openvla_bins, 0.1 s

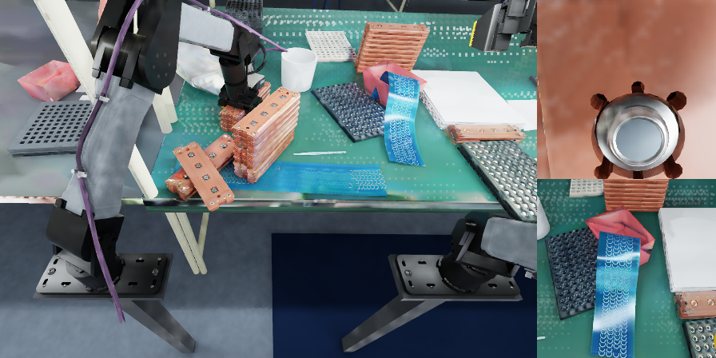R 390 -228 435, -1 -30 95, 100 3 2, 93. L -73 -187 784, 7 47 88, 90 36 -26, 60. Camera 498, 3 -64 -77

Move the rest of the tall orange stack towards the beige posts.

128 128 128 128 128 128 255 128 125 122 127 127 128 53
